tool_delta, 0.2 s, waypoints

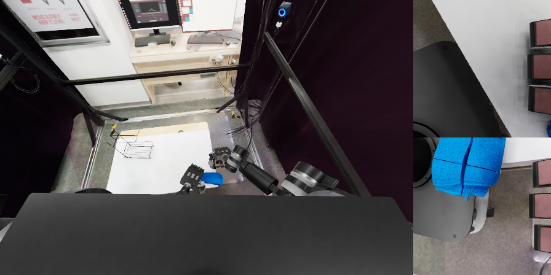R 67 995 341, -75 67 2, 64 71 31, 53, tips -25 91 163, -27 145 171, -33 167 148, -29 187 122. L -69 1016 214, 76 65 -5, 43 -56 -70, 51, tips -24 -98 158, -27 -147 162, -32 -170 138, -33 -189 112. Base. Camera 1051, -1 86 51, 100 1 0

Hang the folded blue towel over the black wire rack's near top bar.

R492503502500500500499t499500500i500500500m500500500r500500500 L506502492500500500499t500500500i500500500m500501499r500500500 B499500500
